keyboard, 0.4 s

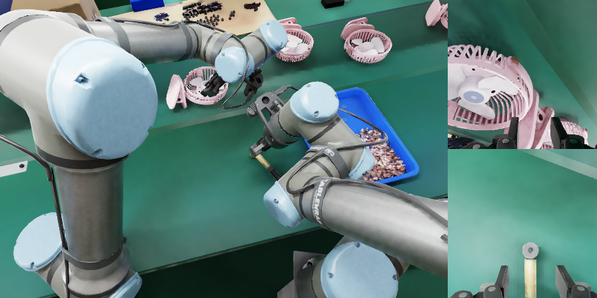R 67 667 425, -25 92 32, 79 0 61, 50. L -97 651 640, -61 77 19, -34 -3 -94, 34. Camera 776, -5 85 53, 100 6 0

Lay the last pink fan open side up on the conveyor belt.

R> d1 r1 s1 x1
